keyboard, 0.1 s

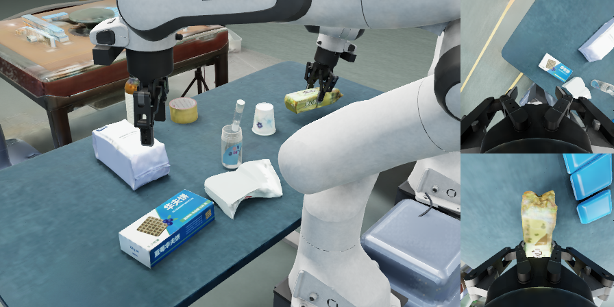R 275 677 1495, -24 97 -10, 48 3 -88, 49. L -133 415 769, -3 100 -1, 10 1 99, 85. Camera 758, 0 52 86, 100 0 0

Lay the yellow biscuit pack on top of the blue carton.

R> r2 x40 L> a2 r1 s2
